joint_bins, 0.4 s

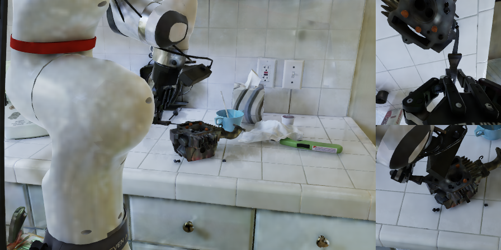R joints -25 0 31 -140 23 143 -96, 483 98 118, 3 27 -96, -99 11 -1, 21. Camera -369 -282 429, 89 30 -34, 32 -95 0

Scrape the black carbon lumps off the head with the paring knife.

124 134 123 138 117 106 72 0
